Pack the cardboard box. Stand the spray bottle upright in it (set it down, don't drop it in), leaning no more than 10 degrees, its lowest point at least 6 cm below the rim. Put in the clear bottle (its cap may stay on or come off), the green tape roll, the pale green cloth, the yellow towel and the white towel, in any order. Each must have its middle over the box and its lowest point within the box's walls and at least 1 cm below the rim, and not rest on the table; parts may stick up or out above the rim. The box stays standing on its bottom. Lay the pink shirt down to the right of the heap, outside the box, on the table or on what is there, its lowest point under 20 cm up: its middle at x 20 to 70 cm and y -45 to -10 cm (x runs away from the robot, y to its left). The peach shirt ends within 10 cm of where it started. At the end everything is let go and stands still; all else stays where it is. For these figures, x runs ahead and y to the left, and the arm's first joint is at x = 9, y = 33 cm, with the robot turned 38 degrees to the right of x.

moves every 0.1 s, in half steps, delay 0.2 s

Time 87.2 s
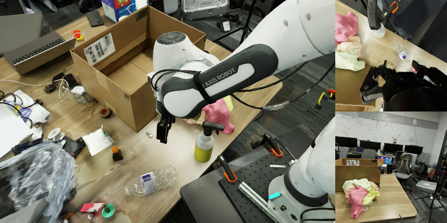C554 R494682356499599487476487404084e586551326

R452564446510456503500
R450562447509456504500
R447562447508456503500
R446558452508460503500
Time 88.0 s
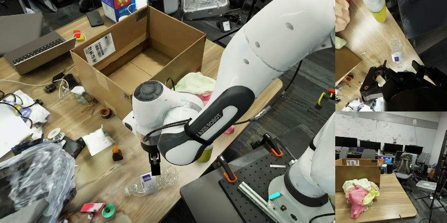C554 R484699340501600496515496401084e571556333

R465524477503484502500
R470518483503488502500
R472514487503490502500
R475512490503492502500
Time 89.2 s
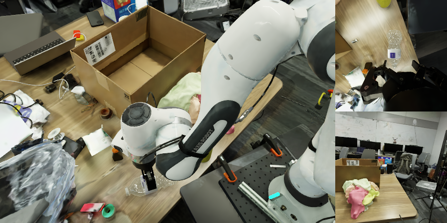C554 R478706333501600499533498406084e562560336

R490500503
R494500501
hold
hold
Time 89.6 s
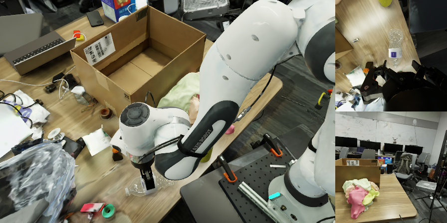C554 R477706334501600500533500405084e561561336

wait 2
R502530504
R503560507
R504582508
R504594505
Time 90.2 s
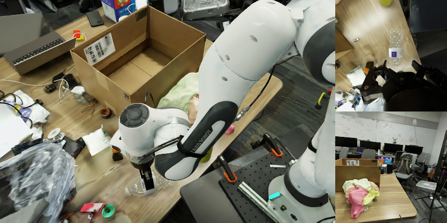C554 R476707334500600501533500405084e560562337

R500588500
R496576499
R492560497
R491546499
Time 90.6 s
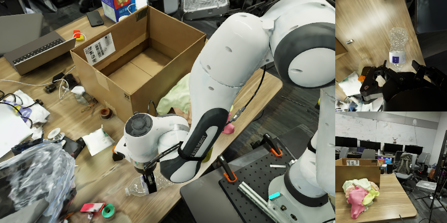C554 R478720335501600500533500405084e553567340

R491528499
R493522500
R496518499
R497518500
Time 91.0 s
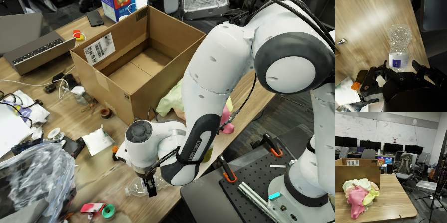C554 R477728335501600500533500405084e547572342

R498520499
R498520499
R496518499
R496516499
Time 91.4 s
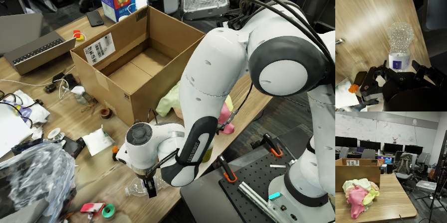C554 R477730335501600500533500406084e545574342

R496510499499502502460
R498506499499502502460
R498502499499500502460
R498500499500500500460
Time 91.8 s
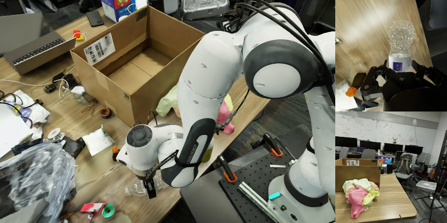C554 R477732335501600500532500405077e544575342

R500500500500500500460
R501500498500500500460
R501500498500500500460
hold
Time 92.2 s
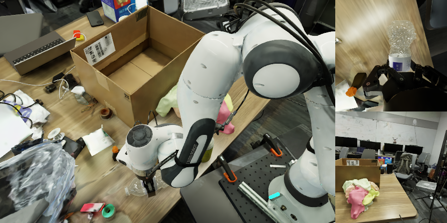C554 R477732335500600500532500405068e544575342

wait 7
R502464501
R500428503
R502386518500498500490
R510352537501496498490
R519352556500492497490
R529368565500490497490
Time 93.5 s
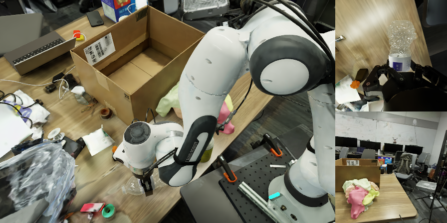C554 R473723336499600500532500405068e549571342

R536378577501488496490
R537382583499486494490
R534378586498484496490
R530372588498484496490
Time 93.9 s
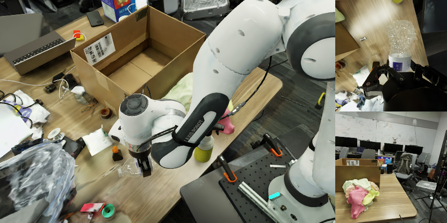C554 R474706348498600501536501407068e561562341

R526370587498484496490
R520368586498484496490
R517370583497482498490
R513372581497482498490
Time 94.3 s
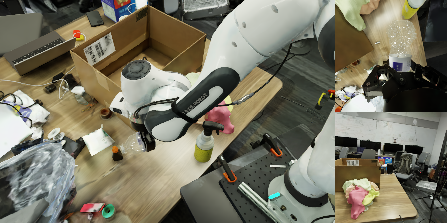C554 R476689363499600502542502409068e571557338

R514374584494482498490
R514378586494482498490
R513386595494482498490
R511396601494482498490
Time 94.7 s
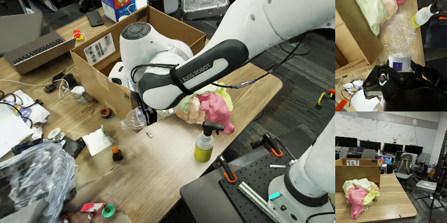C554 R476674375499600503547503412068e577554336

R509416595491484499490
R506432588491484499490
R502446580491486499490
R499460578490486500490
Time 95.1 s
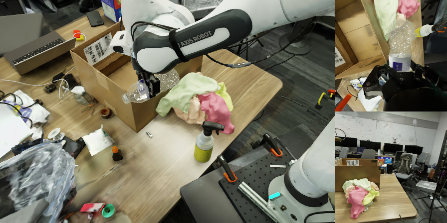C554 R478658393500600504553503415067e579554337

R498470582491486499490
R497474586491484499490
R498482592491484499490
R497486596491484499490
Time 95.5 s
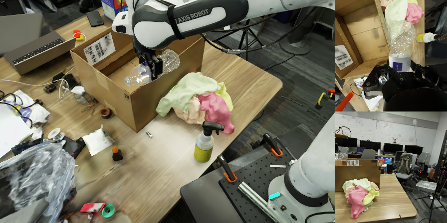C554 R479653406499600503557503418067e577556342

R497490596494486498490
R498492599494486498490
R498496599494484498490
R497496596494484498490
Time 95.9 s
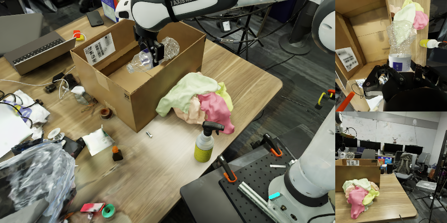C554 R479652420499600502561502420067e574559349

R496502598494484498490
R496508598494484498490
R496514598493484500490
R496524595494486501490
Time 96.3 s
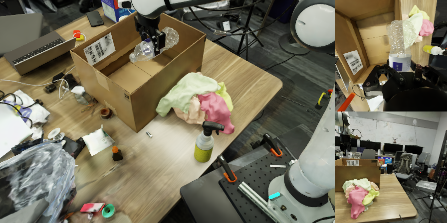C554 R480653434500600503565502424067e571564357

R497532594494486501490
R498536592494484501490
R497544586496484502490
R498550582496484502490
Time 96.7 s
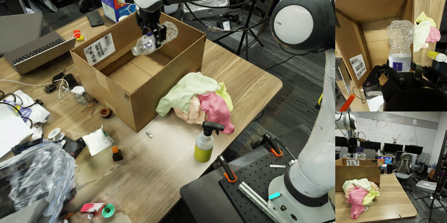C554 R480657446500600503567502426067e567570364

R497554579498486503490
R495560575498486503490
R494566574499486504490
R492568573499484504490
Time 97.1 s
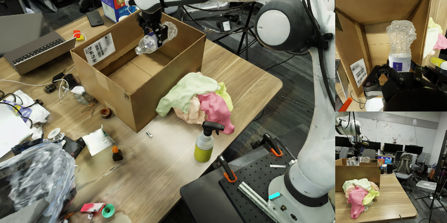C554 R480665457501600502571501430067e564578372

R494574567500486507490
R493578561500486507490
R495580558500488507490
R495582548499490504490
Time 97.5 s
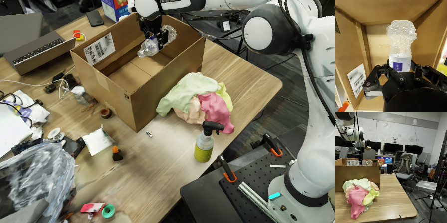C554 R480679467500600503575502434067e561588378

R494586543499492504490
R495586538498494503490
R495588531498494503490
R496590527498494503490
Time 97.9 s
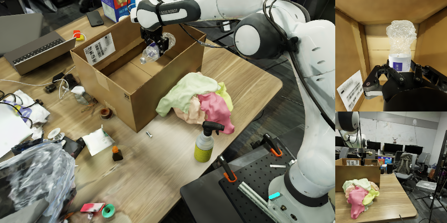C554 R480693471500600503576502435067e559597383

R495590521499496504490
R496590517499496504490
R497584515
R497574515
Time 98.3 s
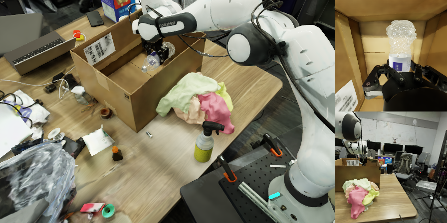C554 R480706473500600503576502435067e557605385

R495558514
R494546515
R495536514
R497528515
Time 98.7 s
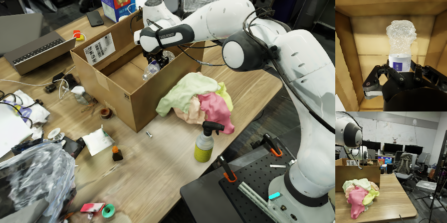C554 R480719473499600502576502436067e556612387

R497524515
R498520516
R498514513499496502490
R498512513
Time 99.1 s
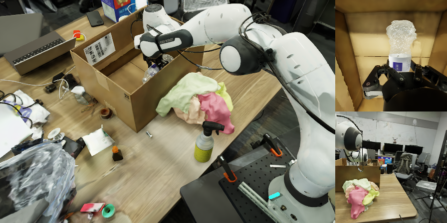C554 R480723473499600502576502436067e555615387

R498512513
R501514513
R502510511
R502506511499496502517
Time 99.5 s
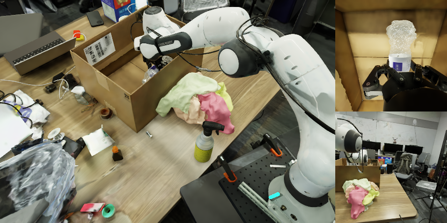C554 R480726473499600502576502436067e555618388

R502500511499496502517
R502496511499496502517
R502496511499496502511
R503496510
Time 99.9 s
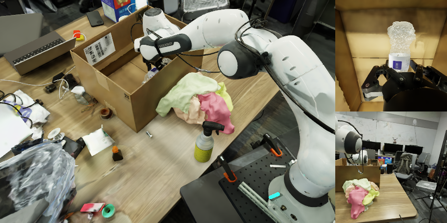C554 R480727473499600503576502436082e554619388

R503498507
hold
hold
hold
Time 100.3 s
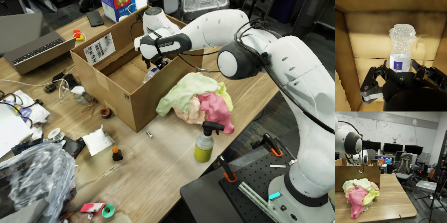C554 R480727475499600503578503437084e554620388

R501500496
R501500496
hold
hold
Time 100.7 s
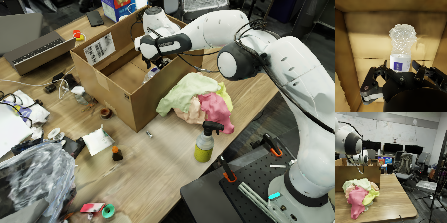C554 R480727475499600503578502437084e554620388

hold
hold
hold
hold
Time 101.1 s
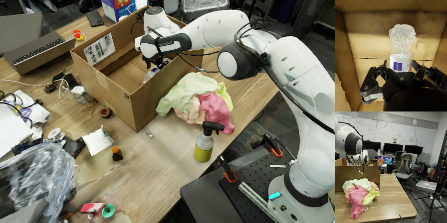C554 R480727475499600502578502437084e555619388

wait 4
R500462497
R500426497
R501380498
R505346496500500500500
R507330483
R510328473
R509338450500502500500
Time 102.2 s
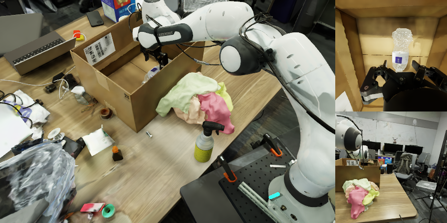C554 R478709476497600503577504437084e556611386

R507348436500504497500
R507374424498512496500
R508394420498518496500
R505406407499524494500
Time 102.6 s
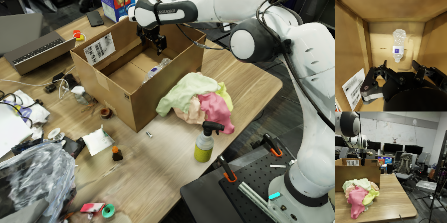C554 R476685471496600502577505437084e558597382

R501410395497526493500
R496412382497528493500
R494412375499530494500
R496424382499528494500
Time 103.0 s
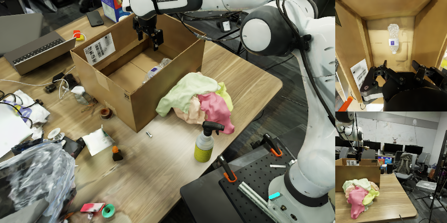C554 R473671458497600500571502429084e560585375

R502438391499526494500
R505450403501524496500
R506460409501524496500
R504466409501524496500
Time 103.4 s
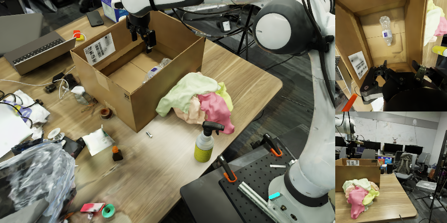C554 R469661441498600499563500422084e562575367

R502468408502524497500
R499472406502522497500
R498476403504522498500
R497480404504522498500
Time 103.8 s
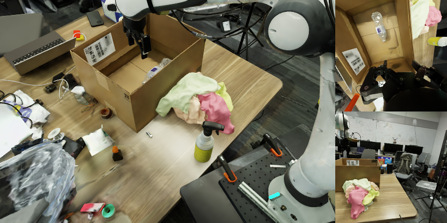C554 R467657430499600498557499418084e563570361

R496486406506524499500
R493490407504524501500
R491494410506524502500
R490502411506522502500
